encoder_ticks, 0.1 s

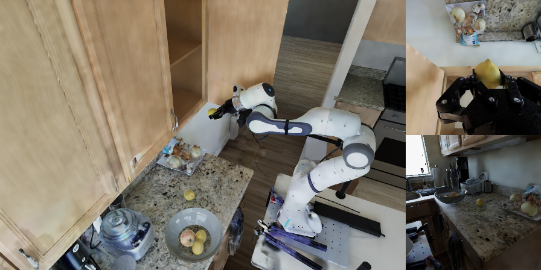R joints -3 -41 -3 -138 -4 148 2, 513 -51 538, 76 -8 -65, 10 99 -1, 51. Camera 114 932 1273, 33 -70 -64, -91 -42 0
2019,1586,2015,477,2004,3735,2074,51

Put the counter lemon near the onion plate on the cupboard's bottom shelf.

1995,1647,2028,585,1997,3730,2103,11
